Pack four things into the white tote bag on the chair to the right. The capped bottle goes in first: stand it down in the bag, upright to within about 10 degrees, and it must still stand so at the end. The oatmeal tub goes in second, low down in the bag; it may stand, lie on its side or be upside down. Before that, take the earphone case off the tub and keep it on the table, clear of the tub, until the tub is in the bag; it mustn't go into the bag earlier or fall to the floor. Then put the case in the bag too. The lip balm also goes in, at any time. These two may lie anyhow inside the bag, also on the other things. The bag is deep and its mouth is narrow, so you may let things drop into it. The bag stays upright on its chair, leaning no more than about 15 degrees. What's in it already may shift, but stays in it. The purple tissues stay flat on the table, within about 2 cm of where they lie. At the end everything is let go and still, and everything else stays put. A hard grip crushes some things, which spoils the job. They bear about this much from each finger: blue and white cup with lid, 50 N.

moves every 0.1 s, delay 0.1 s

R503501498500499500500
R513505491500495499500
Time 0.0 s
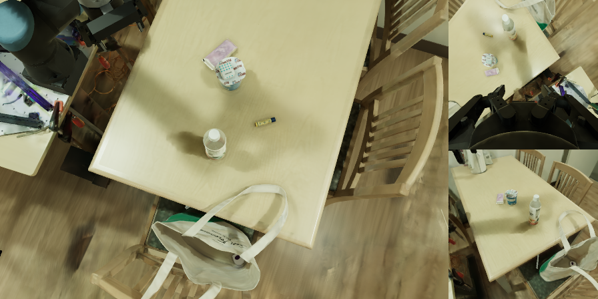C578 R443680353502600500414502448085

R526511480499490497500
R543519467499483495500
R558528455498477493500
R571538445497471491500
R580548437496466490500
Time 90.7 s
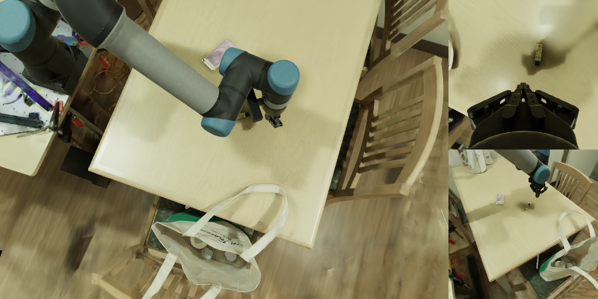C578 R535764334500600500472500596001

R488502503500501500540
R483503504500502500540
R479503505500502500540
R477504505500503500540
R475504505500503500528
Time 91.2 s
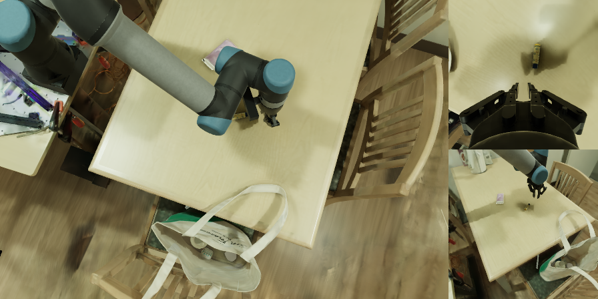C578 R531765335500600500473500596036

R475504504500503500514
R475504504501503500509
R480503503501502500505
R481503503501502500500
R482503503500502500500
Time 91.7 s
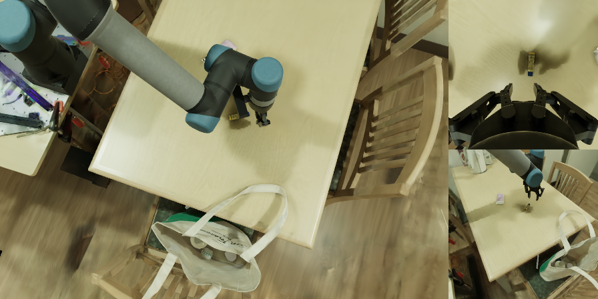C578 R525766337500600500475500597050

R484503503
R484503503500502500500
R485502502
R485502502500502501500
R486502501
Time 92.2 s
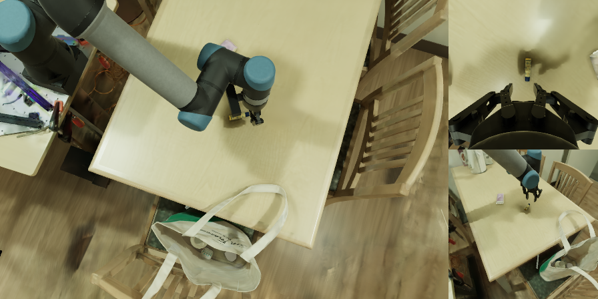C578 R521766338500600500477500597050

R487502501
R488502501500502500500
R489502501
R490502501
R490502501
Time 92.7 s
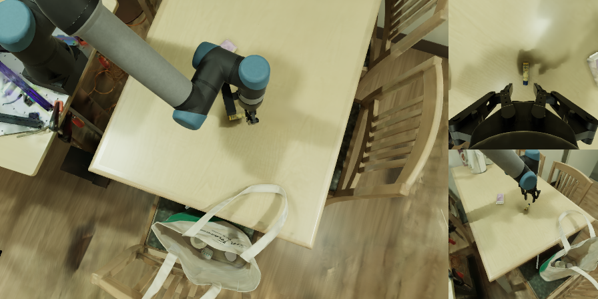C578 R517766339500600500478500598050

R491502501
R492502501
R493502500
R493502500500501500500
R494502500
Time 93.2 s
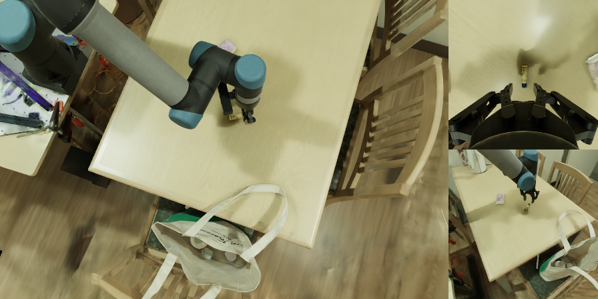C578 R516766339500600500479500598050

R494502500
R494502500
R494502500
R494502500500501501500
R494502500
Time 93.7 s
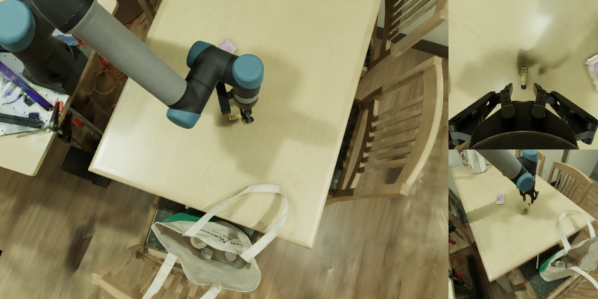C578 R514767339500600500479500598050

R494502500
R493502500
R493502501
R494501500
R495501500
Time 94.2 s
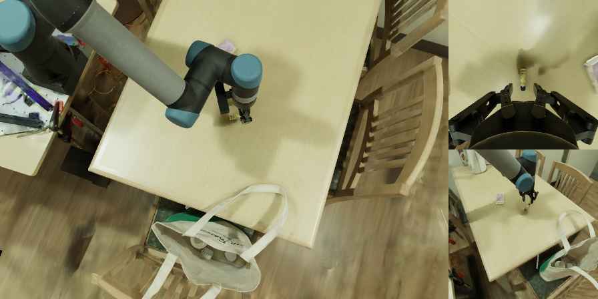C578 R513767340500600500480500598050

R496501499
R497501499
R497501499
R498501499
R498501499
hold
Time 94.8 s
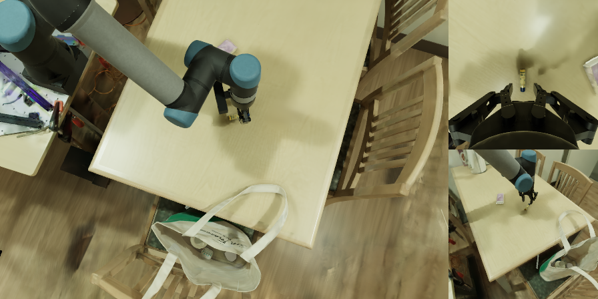C578 R512767340500600500480500598050

hold
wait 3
R501505501500500500489
R502510501500500500489
R502515501500500500489
R502519501
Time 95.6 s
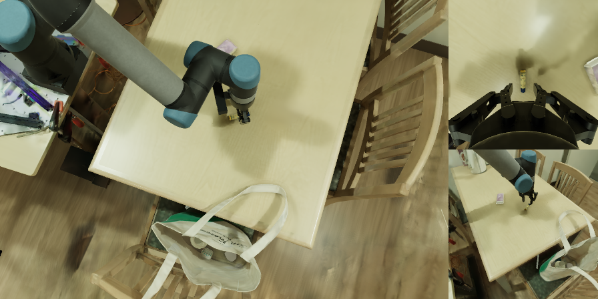C578 R512768339500600500480500598047

R502521501501499500494
R502523501
R502522501
R502520501500498500500
R502517500
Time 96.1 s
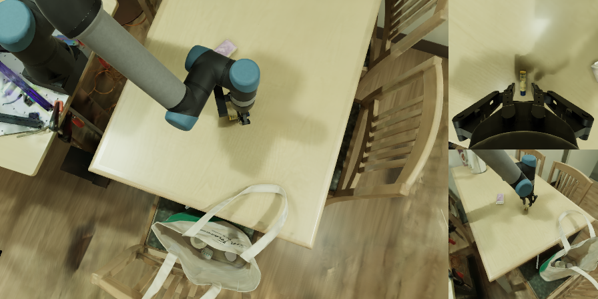C578 R513773339500600500480500598039

R502513500
R502510500
R501508501
R501506501500500500461
R501505501500500500461
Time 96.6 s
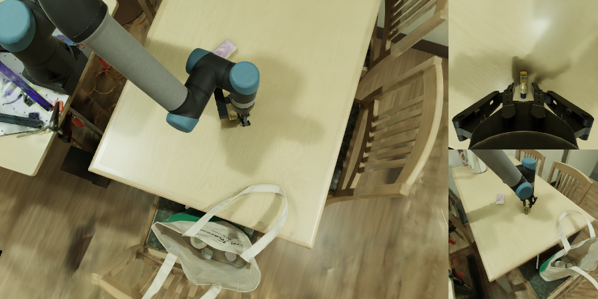C578 R513776339500600500479500598039

R501504501501500500461
R501504501
R500503501501500501468
R500502501500500500482
R500502501500500501485
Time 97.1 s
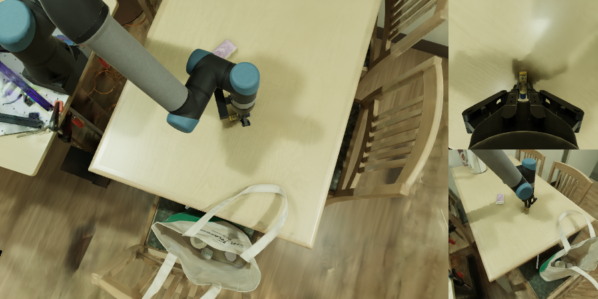C578 R513777339500600500479500598015

R499502501500500500485
R499502501500500501485
R499502501
R499502501
R499502501
R498502501
R498497501
R498492501
R498487501
R499482501
R499479501
R500477500
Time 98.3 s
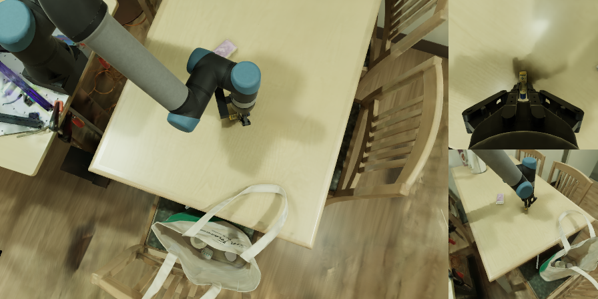C578 R513775339499600500479500598015

R500476500
R501475500
R501474500
R501474499
R501479499
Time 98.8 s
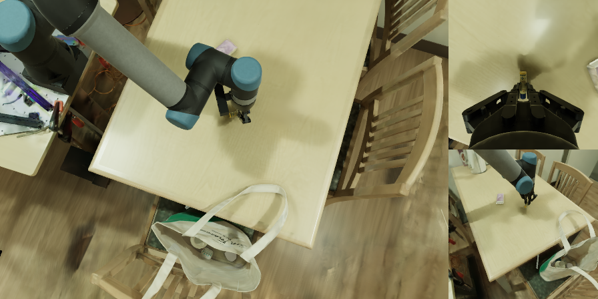C578 R513769340499600500479500598015

R501484499
R501489499
R501492499
R501494499
R501497499
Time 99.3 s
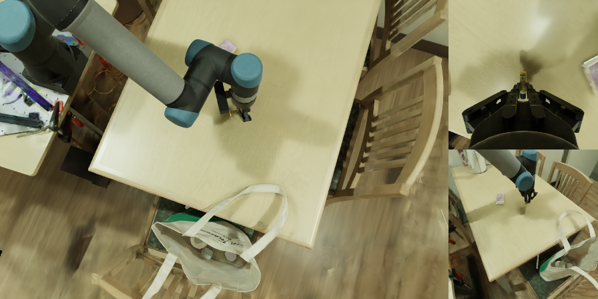C578 R513765339499600500479500598015

hold
hold
hold
hold
hold
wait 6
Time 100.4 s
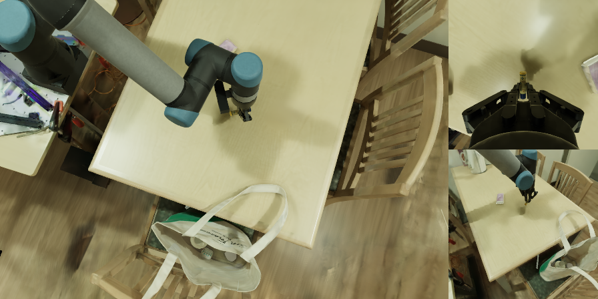C578 R513764339500600500479500598015

R502500496
R508498484500499500490
R517496465500498500490
R526493441500496500490
R534490415500495500490
R537487391500493500490
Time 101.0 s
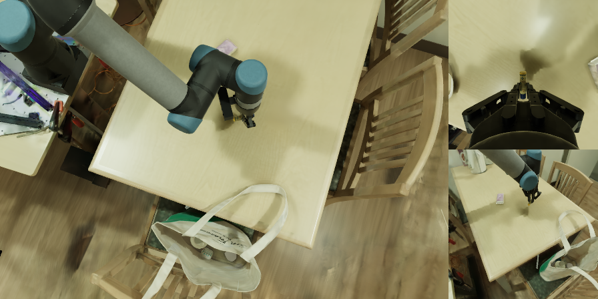C578 R518764330500600500477500597015

R537484369500492500490
R527486393500493500490
R521484380500493500490
R514483369501492500490
R508486394501494500490
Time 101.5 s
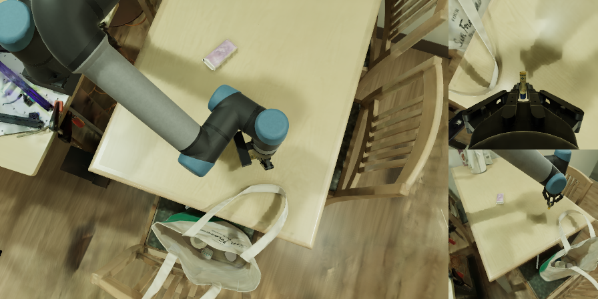C578 R527759295500600500470500595015

R501484379501493500490
R492482370500493500490
R491485395500494500490
R482483386500493500490
R473482383500493500490
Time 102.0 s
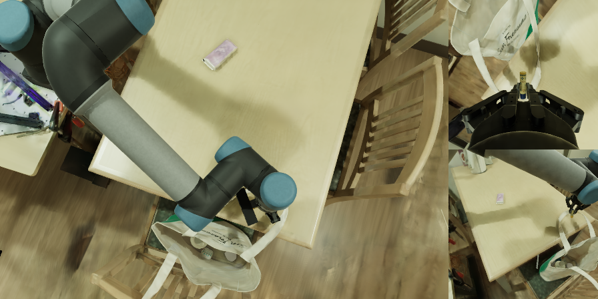C578 R527755260500600500463500593015

R464481378500492500490
R469485404500494500490
R465486410500494500490
R465487421500495500490
R466489431500495500490
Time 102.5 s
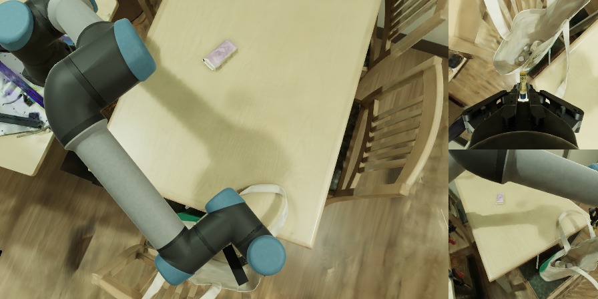C578 R518750229500600500457500590015

R471491446501496500490
R479494464
R487496479
R493498489
R496499495
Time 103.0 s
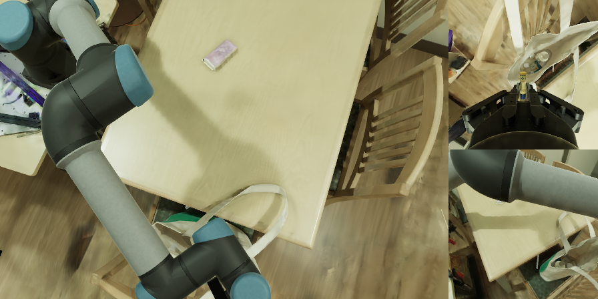C578 R511748216500600500454500589015

R498499498
hold
hold
hold
hold
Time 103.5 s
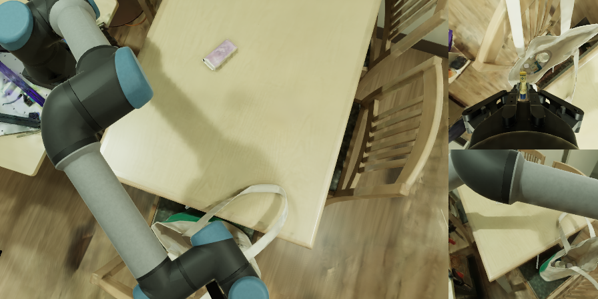C578 R510748215500600501454500589015

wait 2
R500506500
R500511500
R500517500
R500521500
R500523500
R500524500
R500525500
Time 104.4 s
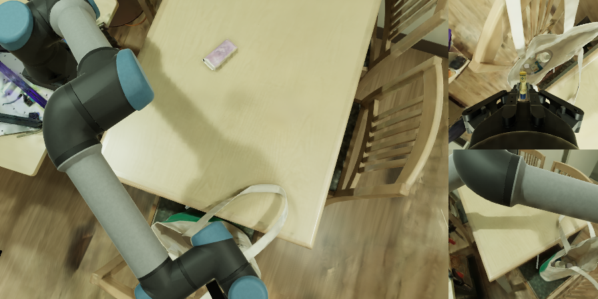C578 R511752215500600500454500589015

R500525500
R499526500
R499526501
R499526501
R499525501
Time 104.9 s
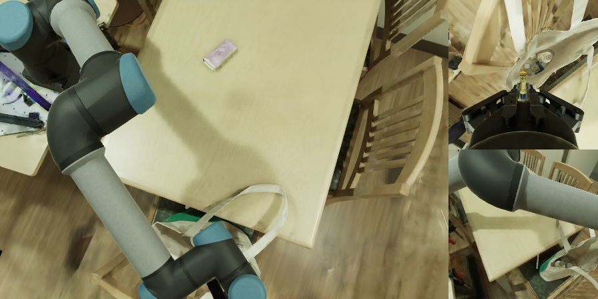C578 R511759215500600500454500589015

R499525501
R499525500
R499525500
R499526500
R499526501
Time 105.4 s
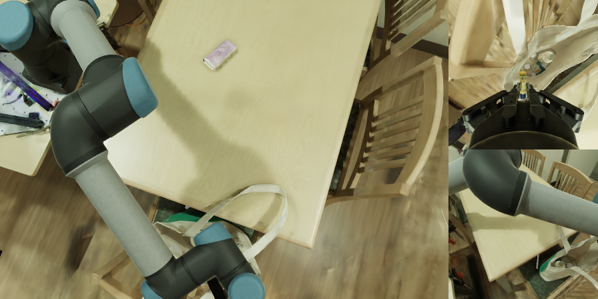C578 R511766215500600500454500589015

R499526501
R499520501
R499514501
R500509501500500500517
R500506501500500500517
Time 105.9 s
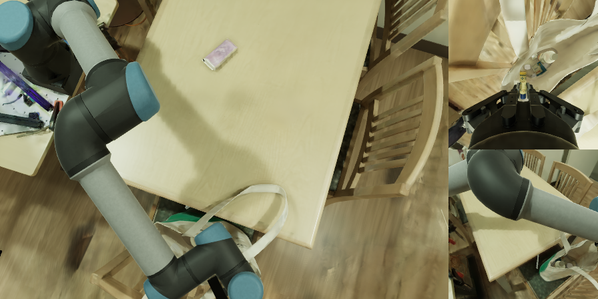C578 R511772215500600500454500589015

R500504501500500500517
R500502501500500500517
R500500500500500501516
hold
hold
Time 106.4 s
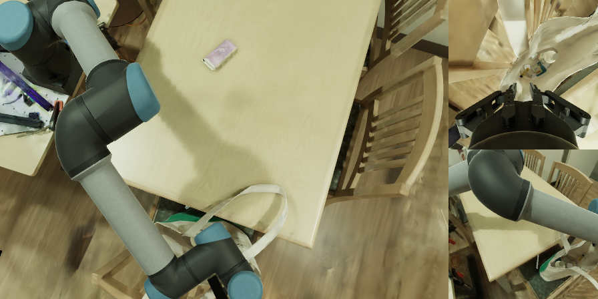C578 R510773215500600501454500589032

R500498500
R501498500
R501498500
R501498500
hold
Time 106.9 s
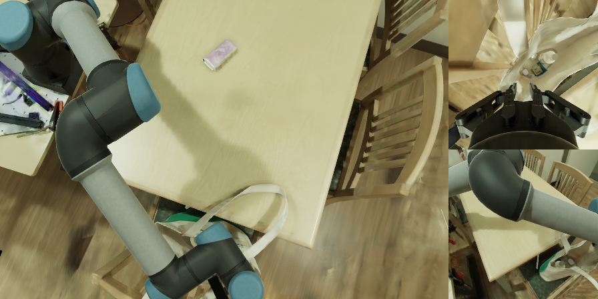C578 R510773215499600501454499589032

hold
R500494500
R500488500
R500483499
R500477499
R500474499
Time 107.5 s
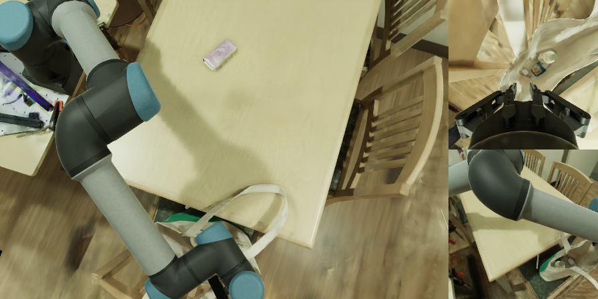C578 R510771215499600501454499589032

R500472499
R500471499499500499540
R501471498499500499540
R501471498499500499540
R500471499499500499540
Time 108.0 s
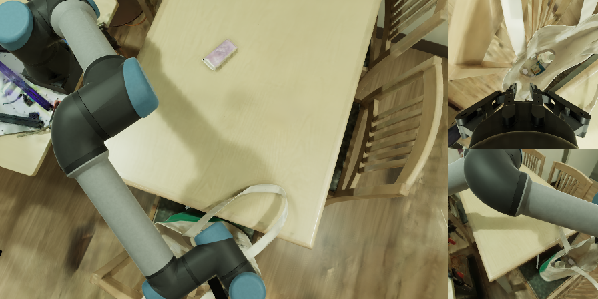C578 R510765215499600501454499589036

R500471499500500499540
R500470499500500499532
R500470499500500499518
R500470498500500499513
R500470498499500499510
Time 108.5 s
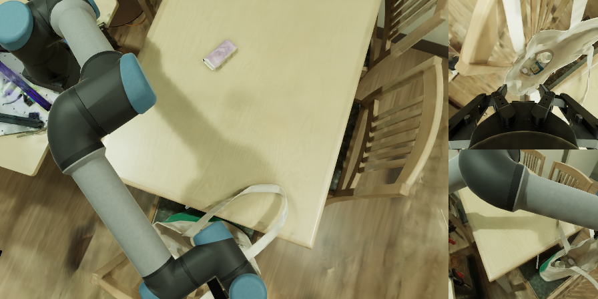C578 R510757215500600501454499589082

R500470498
R500476498
R500482498
R500487498
R500490498
